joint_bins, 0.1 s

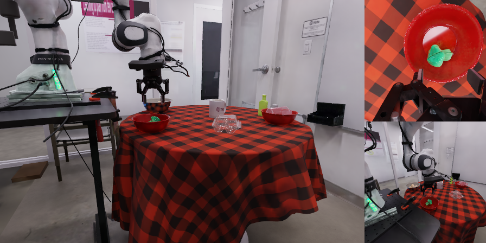R joints -26 23 1 -154 -25 178 -54, 365 -121 114, 1 1 -100, -82 57 0, 75. Camera 128 -961 248, 39 89 -24, 91 -41 0

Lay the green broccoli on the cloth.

128 128 128 128 128 128 128 215
